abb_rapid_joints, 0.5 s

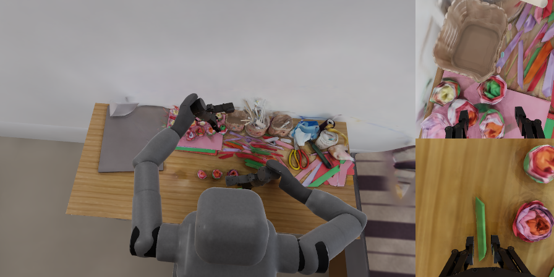R joints 35 49 -73 -107 -4 35 55, 270 -89 44, -7 34 -94, 98 21 0, 23. L joints -65 14 74 -44 -19 35 -54, 574 44 98, 15 -41 -90, -95 -32 0, 61. Camera 8 59 1328, 37 2 -93, 9 -100 1
T_ROB_R: MoveAbsJ [35.5,48.6,-72.7,-106.9,-3.7,34.8,54.8], vmax, fine, tool0;
T_ROB_R: g_MoveTo 22.8;
T_ROB_L: MoveAbsJ [-64.7,14.0,73.7,-44.1,-19.0,35.1,-53.6], vmax, fine, tool0;
T_ROB_L: g_MoveTo 60.8;

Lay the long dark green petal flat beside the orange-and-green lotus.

T_ROB_R: MoveAbsJ [34.1,44.7,-74.6,-103.1,-5.4,35.1,52.3], vmax, fine, tool0;
T_ROB_R: g_MoveTo 21.8;
T_ROB_L: g_MoveTo 61.7;
